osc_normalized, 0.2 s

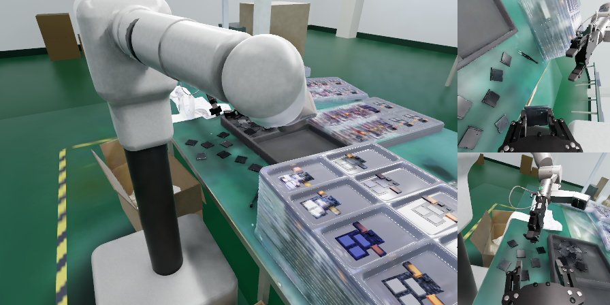R 266 -82 219, -2 94 -33, 97 10 24, 59. L 254 44 172, -9 -86 -50, -41 -43 81, 35. Camera -110 -780 545, 38 76 -52, 89 -45 -1

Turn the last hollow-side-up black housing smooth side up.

[0.005, -0.221, -0.075, -0.135, -0.005, -0.004, -0.70, -0.081, -0.122, -0.240, 0.379, -0.099, -0.090, 0.31]
